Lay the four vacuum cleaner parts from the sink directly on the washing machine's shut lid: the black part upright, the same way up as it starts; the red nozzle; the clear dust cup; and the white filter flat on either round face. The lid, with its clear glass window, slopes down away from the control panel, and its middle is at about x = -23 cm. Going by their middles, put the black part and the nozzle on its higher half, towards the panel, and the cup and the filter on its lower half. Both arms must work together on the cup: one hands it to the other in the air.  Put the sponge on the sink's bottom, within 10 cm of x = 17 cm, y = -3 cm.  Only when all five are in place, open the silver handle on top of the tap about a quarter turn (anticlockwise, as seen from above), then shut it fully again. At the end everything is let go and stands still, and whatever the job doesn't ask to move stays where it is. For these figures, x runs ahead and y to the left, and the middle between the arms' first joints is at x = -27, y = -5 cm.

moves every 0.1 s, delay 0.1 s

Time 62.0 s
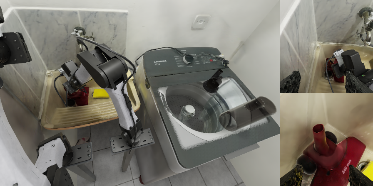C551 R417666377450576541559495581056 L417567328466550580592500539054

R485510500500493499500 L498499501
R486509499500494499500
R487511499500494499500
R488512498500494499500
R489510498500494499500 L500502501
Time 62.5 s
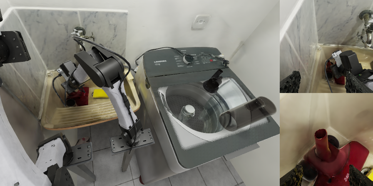C551 R414668379449576540557494582056 L417566328466549580592500539054

R491507497500495499500 L500502501
R492505497500495500500 L500503500
R493505497500496500500 L500503500
R493506496500496500500 L500503500
R494506496500496499500
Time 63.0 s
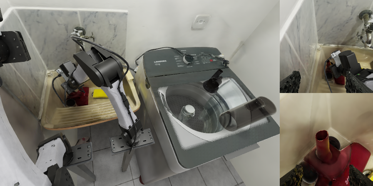C551 R413669379448576540556494583056 L417566328466549580592500539054

R495506496500496499500
R496503498
hold
hold
hold
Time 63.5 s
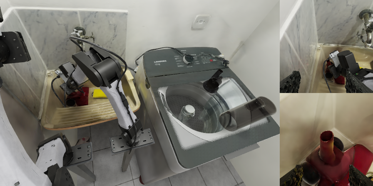C551 R411670378447576538552494585056 L417566328466549580592500539054

hold
hold
R494511506499502500500
R488521511498502501500
R489521511498502501500
R490519509498502501500
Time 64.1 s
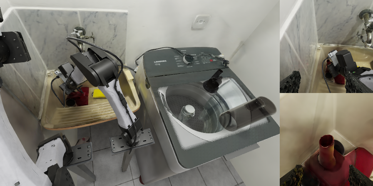C551 R409674380447576537552494585056 L417566328466549580592500539054

R490513510499503502500
R487510512500503502500
R492507508499503502500
R495507506
R496506505
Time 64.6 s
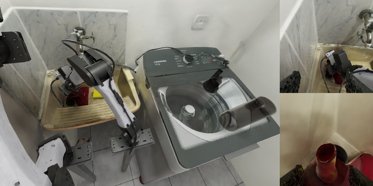C551 R405680383448577537552494585056 L417566328466549580592500539054

R495507505
R496508504
R496508504
R495507505
R495506505
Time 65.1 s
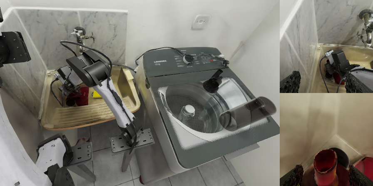C551 R403683384448577537552495585056 L417566328466549580592500539054

R498504503
R500503501
hold
hold
hold
hold
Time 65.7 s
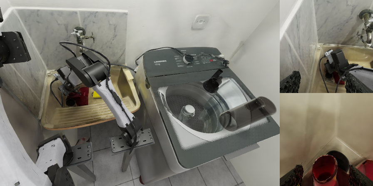C551 R402684385447576537552495585056 L417566328466549580592500539054

hold
hold
hold
hold
hold
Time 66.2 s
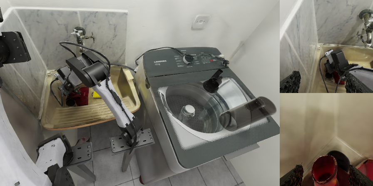C551 R401684385447576537554496584056 L417566328466549580592500539054

R501501500501500499460
R501501500501500499460
R501501500501500499463
R501501499500499500473
R501501499500499500473
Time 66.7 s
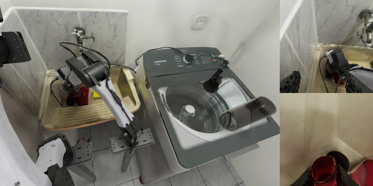C551 R401684385447576538554496584028 L417566328466549580592500539054

R501501499500499500473
R502493500
R503485500
R505475500
R507465499
R513451497
R517439496
R518431495
R517427498
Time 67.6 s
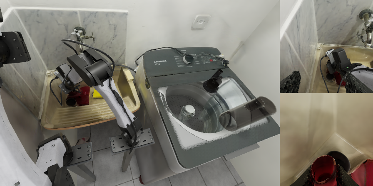C551 R404677383449578536554496584028 L417566328466549580592500539054

R514444500
R511462501
R509478500
R508485499
R506483501
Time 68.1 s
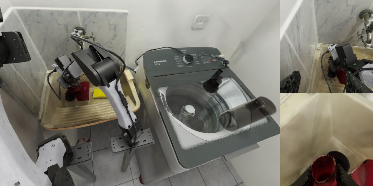C551 R407665383448577537554496584028 L417566328466549580592500539054

R504480502
R503479503
R501480503502500502490
R499487503
R499496501
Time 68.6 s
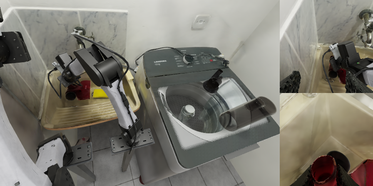C551 R408661383447577537554496584028 L417566328466549580592500539054

R500502500
R500503500
R499502500
R499502501
R499502501
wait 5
R511483494502505502490
R524464487504509504490
